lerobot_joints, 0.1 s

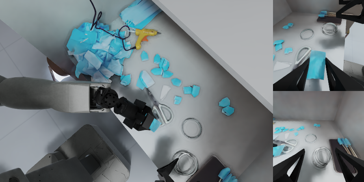R joints 32 -4 -3 126 -4 -26 0, 441 -256 112, 93 -2 -36, -1 -100 3, 89. L joints 13 31 -45 -105 8 32 32, 472 -63 62, 28 -75 -60, -95 -29 -8, 46. Torso joints -310. Base. Camera 415 -45 651, 17 18 -97, 73 -68 0
{"right_j1.pos": 31.7, "right_j2.pos": -4.3, "right_j3.pos": -3.3, "right_j4.pos": 126.1, "right_j5.pos": -3.5, "right_j6.pos": -25.6, "right_j7.pos": -0.2, "right_grip.pos": 99, "left_j1.pos": 13.1, "left_j2.pos": 31.2, "left_j3.pos": -45.5, "left_j4.pos": -105.4, "left_j5.pos": 8.0, "left_j6.pos": 31.9, "left_j7.pos": 31.6, "left_grip.pos": 51, "t1.pos": -310.0, "forward.pos": 0.0, "left.pos": 0.0, "turn_left.pos": 0.0}

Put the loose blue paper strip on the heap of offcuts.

{"right_j1.pos": 31.7, "right_j2.pos": -4.3, "right_j3.pos": -3.3, "right_j4.pos": 126.1, "right_j5.pos": -3.5, "right_j6.pos": -25.6, "right_j7.pos": -0.2, "right_grip.pos": 99, "left_j1.pos": 9.4, "left_j2.pos": 32.6, "left_j3.pos": -42.2, "left_j4.pos": -108.4, "left_j5.pos": 8.9, "left_j6.pos": 33.4, "left_j7.pos": 27.3, "left_grip.pos": 45, "t1.pos": -310.0, "forward.pos": 0.0, "left.pos": 0.0, "turn_left.pos": 0.0}
